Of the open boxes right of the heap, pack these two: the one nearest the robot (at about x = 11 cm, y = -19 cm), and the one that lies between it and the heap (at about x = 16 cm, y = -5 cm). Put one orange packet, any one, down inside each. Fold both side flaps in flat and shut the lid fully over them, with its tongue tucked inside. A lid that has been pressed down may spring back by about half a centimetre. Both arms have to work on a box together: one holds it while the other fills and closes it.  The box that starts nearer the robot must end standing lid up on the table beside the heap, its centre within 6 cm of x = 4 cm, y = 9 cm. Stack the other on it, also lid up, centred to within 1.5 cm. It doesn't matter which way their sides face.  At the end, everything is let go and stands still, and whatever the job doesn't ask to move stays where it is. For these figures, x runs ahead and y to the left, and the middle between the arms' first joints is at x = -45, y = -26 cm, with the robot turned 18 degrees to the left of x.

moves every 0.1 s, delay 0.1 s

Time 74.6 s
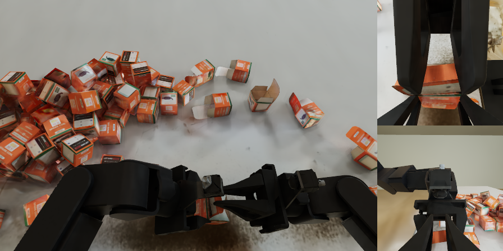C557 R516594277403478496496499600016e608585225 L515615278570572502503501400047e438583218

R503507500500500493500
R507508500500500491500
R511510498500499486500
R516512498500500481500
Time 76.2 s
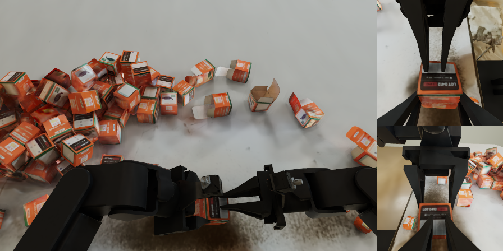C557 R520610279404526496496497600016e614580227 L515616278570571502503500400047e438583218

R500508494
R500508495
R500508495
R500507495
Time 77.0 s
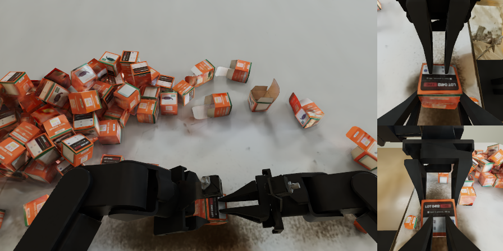C557 R520612278403526496496499600016e614581226 L515616278570572502503501400047e438583218

R505491499
R510482499
R527482500 L495498500
R543485502 L489497500
R557483507502502500500 L474495505502492497500
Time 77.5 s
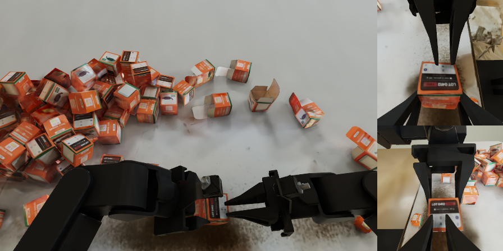C557 R525610276404526494494502600016e617579225 L515615277570571502502500400047e437583217

R561480507503502500500 L456496512504483496500
R546480507503501500500 L451504517507472493500
R531482509503501499500 L461510518508465490500
R513483509504501500500 L474508514509465486500
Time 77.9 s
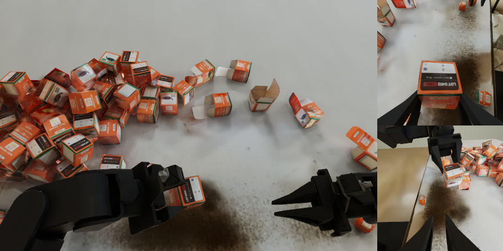C557 R545608276404527495495503600016e628575221 L501615284571564530533507406046e431588206

R506486509504501501500 L476506515510465487500
R504488507503501501500e506487506 L480501518510465485500
R504489508e506485506 L486502517510466485500
R505491504503499498500 L485505516509467486500
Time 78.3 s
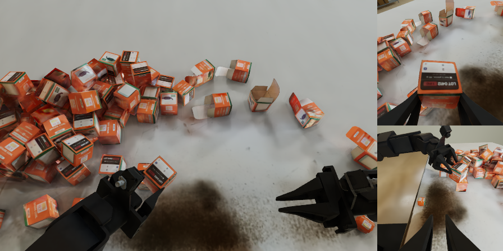C557 R546607277403525496496502600016e630573222 L488617293552544573577510438046e437602186

R502489505503499499500 L483507515509467486500
R500490504 L488506510506476489500
R501492504 L496507505502486492500
R501497501 L496507503500493497500
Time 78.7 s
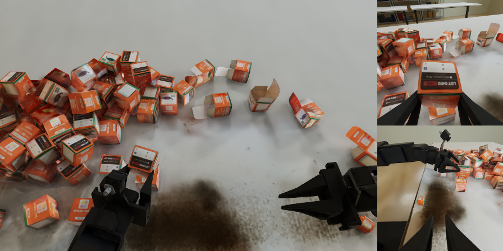C557 R547604278404527496495500600016e630570223 L481617299524526594597502475046e452611179

L498509500498497499500
L500509499
L500508499
L501508499
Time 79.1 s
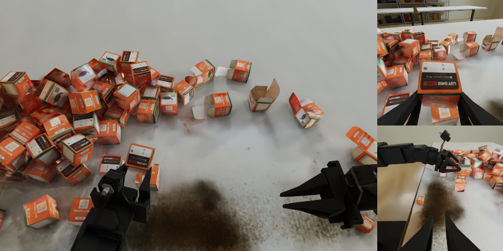C557 R547604278404527496495500600016e631570223 L480617300522525594597502477046e454611179

L501508499
L501507499
L500505499
L499503499
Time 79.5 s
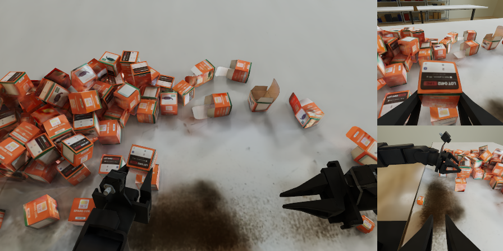C557 R547604278404527496495500600016e631570223 L481618299522526594597501477046e454611179

hold
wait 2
L501503499
L502505498500501499500
L502508497
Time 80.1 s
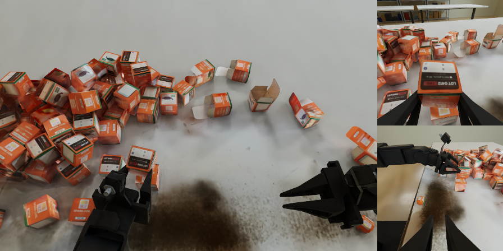C557 R547604278404527496495500600016e631570223 L481619299521527594597501478046e454612178

L502508497
L502507497
L503506497
L503507498
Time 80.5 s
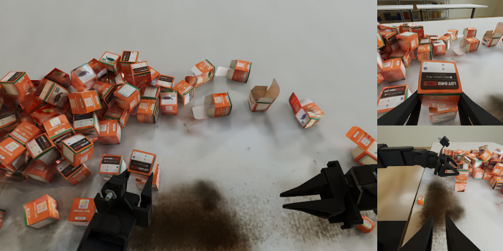C557 R547604278404527496495500600016e631570223 L481622298522527594597500477046e455612177

L503508499
L503506499
L503507499
L503507499
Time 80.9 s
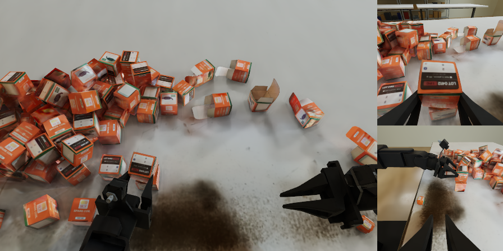C557 R547604278404527496495500600016e631570223 L481624298522527594597500478046e455612177

L502506499
L502506499
L503506500
L503506500
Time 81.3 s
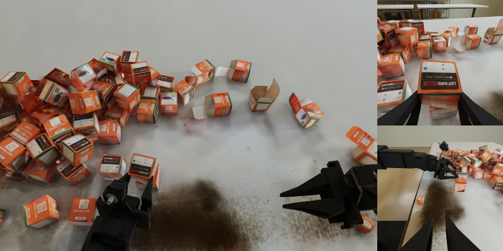C557 R547604278404527496495500600016e631570223 L480626298521526594598500478046e455612177

L503505499
L503504499
L503504499
L503504499
L503503499
L503503500
L500500500500500500500
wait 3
R500500500500500500540 L500500500500500500517
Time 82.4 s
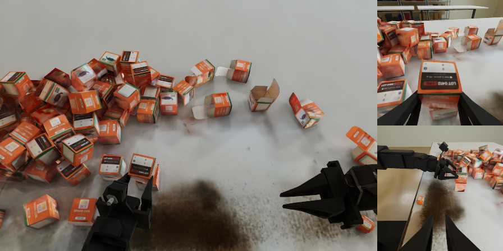C557 R547604278404527496495500600016e631570223 L480626298521525594598500478046e455612177

R500500500500501500540 L500500500500500500517
R500500500500500500538 L500499500500500500513
R500501499500500500518 L500496501
R500501500500500500507 L500496501
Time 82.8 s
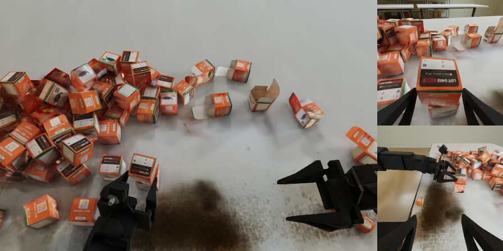C557 R547603278404526496496500600063e631570223 L481627298521526594598500478062e455612177

L499496501
L499496501
L499497500
L496490486
L492484472
L489481465
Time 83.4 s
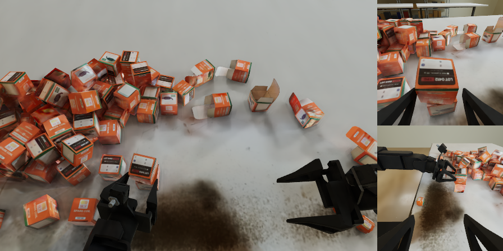C557 R547604278404526496496499600066e631570223 L482626295522527594597499477063e455612174

L483481468
L482481480503499501500
Re502494503 L485484487503499501500
Re502494503 L490492494
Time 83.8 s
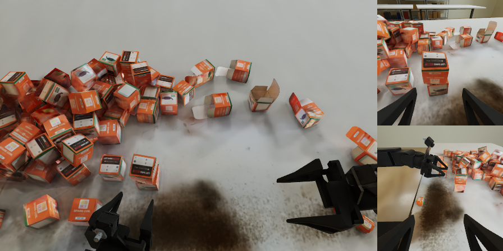C557 R547604278403526496496500600066e631570223 L480621284522526594597498477063e454613163

R502501500 L491496498
R502496503 L490498500
R500497502 L490498500
R501498501 L490498500
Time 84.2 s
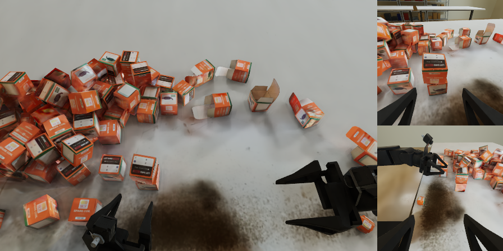C557 R547604278404527496495500600066e631569223 L480620283522525594597498477063e453613162

L490498500
L492499500
L497500500
hold
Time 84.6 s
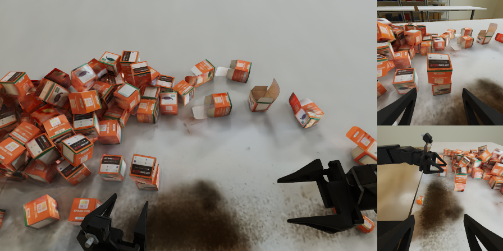C557 R547604278404527496496499600066e631568223 L478619283522525594598499478063e452613162

hold
hold
hold
hold
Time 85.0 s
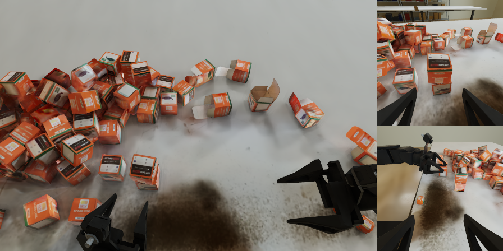C557 R547604278404527496496500600066e631568223 L478619283522525594598499478063e452613161

hold
hold
hold
hold
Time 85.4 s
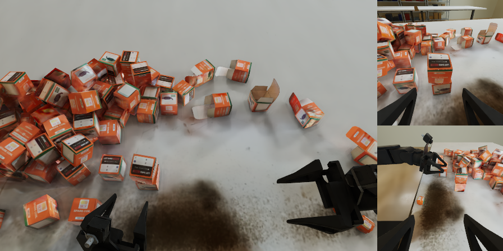C557 R547604278404527496496500600066e631568223 L478619283522525594598499478063e452613161

hold
hold
hold
hold
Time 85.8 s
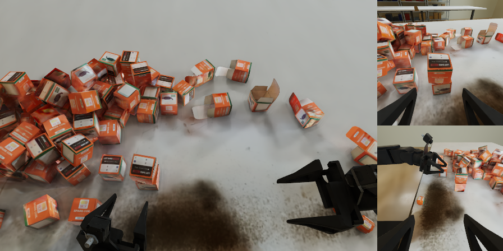C557 R547604278404527496495500600066e631568223 L478619283522525594598499478063e452613161

done
